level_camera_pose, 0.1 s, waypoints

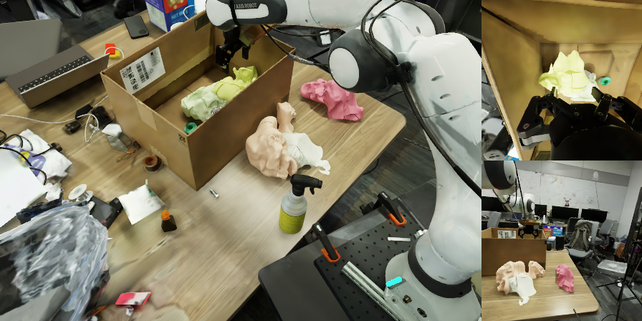R -12 749 922, 0 100 0, -65 0 -76, 84. Camera 952, 0 81 59, 100 0 0
R497687480500600500435500424084

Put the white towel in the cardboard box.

R499675479500600500435500424084
